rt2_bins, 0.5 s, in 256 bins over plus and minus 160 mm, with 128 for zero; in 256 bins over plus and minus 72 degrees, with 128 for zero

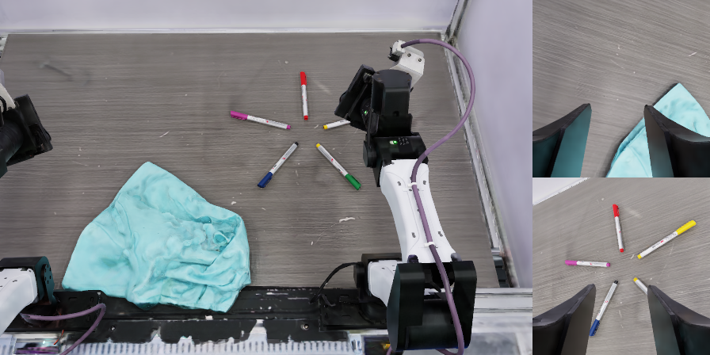R 315 -277 229, 93 3 -38, -13 -91 -39, 50. L 241 311 222, 82 8 -56, 23 -95 20, 50. Camera -422 -101 1070, 56 -1 -83, -1 -100 0

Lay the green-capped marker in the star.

1 128 128 128 128 128 128 109 128 128 128 128 128 128 110
